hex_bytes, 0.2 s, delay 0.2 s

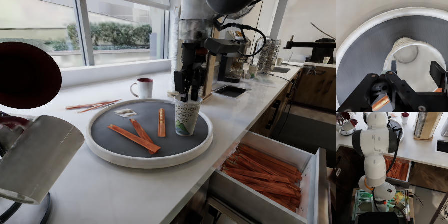R 74 173 479, 0 100 -1, -65 -1 -76, 55. Camera 515, 2 41 91, 100 -4 0

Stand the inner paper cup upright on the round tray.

8018018047FA803806624
